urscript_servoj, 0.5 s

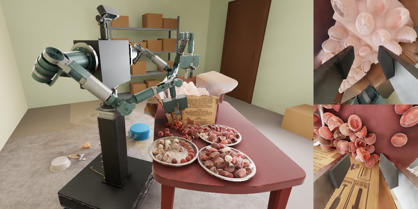R joints -48 112 48 -62 20 91 111, 434 118 97, 10 26 -96, -86 -46 -21, 50. L joints -141 -72 121 -111 -58 138 -23, 450 374 327, 0 0 -100, -58 -82 0, 40. Camera 672 -925 578, -32 88 -34, 94 34 0
servoj([-0.8452, 1.9527, 0.8445, -1.0815, 0.3428, 1.5854, 1.9300]) # right
rq_move(95) # right
servoj([-2.4692, -1.2525, 2.1042, -1.9346, -1.0196, 2.4145, -0.3954]) # left
rq_move(127) # left

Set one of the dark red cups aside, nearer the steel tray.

servoj([-0.8203, 1.9704, 0.8199, -1.0141, 0.3613, 1.5387, 1.9444]) # right
rq_move(94) # right
